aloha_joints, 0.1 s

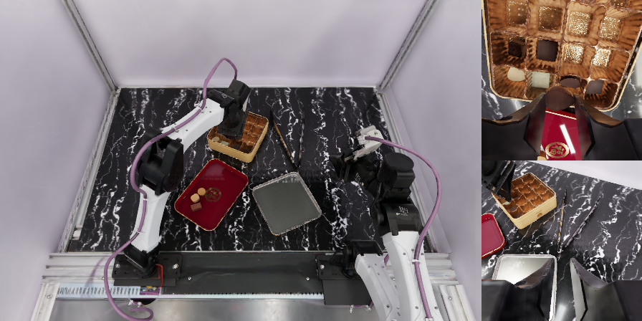R joints -1 32 37 -20 -25 -6, 248 -238 247, 88 41 -25, 43 -90 0, 22. L joints -32 126 110 -50 -8 -16, 430 58 93, 42 -10 -90, -25 -97 -1, 33. Camera -186 22 938, 52 0 -86, 1 -100 0
[-0.555, 2.200, 1.924, -0.880, -0.134, -0.272, 0.38, -0.012, 0.566, 0.639, -0.352, -0.433, -0.109, 0.25]

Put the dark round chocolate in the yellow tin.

[-0.563, 2.247, 2.015, -0.851, -0.080, -0.182, 0.31, -0.012, 0.566, 0.639, -0.352, -0.433, -0.109, 0.25]
